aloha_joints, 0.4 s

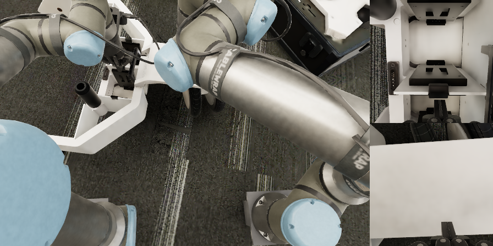R joints -46 -94 -104 -72 92 54, 450 -51 383, 0 0 -100, -18 -98 0, 0. L joints -89 -102 -111 -58 91 10, 512 190 286, 0 0 -100, -16 -99 0, 0. Camera 81 -8 945, 31 -3 -95, -4 -100 2
[-1.550, -1.772, -1.945, -1.017, 1.592, 0.174, 0.00, -0.799, -1.649, -1.820, -1.249, 1.599, 0.946, 0.00]

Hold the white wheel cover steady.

[-1.541, -1.715, -1.995, -1.021, 1.592, 0.183, 0.00, -0.801, -1.652, -1.825, -1.240, 1.599, 0.944, 0.00]
